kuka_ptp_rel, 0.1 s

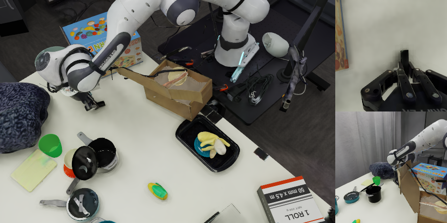R joints -12 55 -6 -68 6 104 1, 639 -179 18, -32 12 -94, 34 94 0, 18. Camera 904 593 1132, -35 -41 -84, -75 66 -1

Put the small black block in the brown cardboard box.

PTP_REL {A1 -0.58, A2 -0.06, A3 0.60, A4 1.76, A5 -0.80, A6 -2.16, A7 -5.32}
GRIP(0.2)
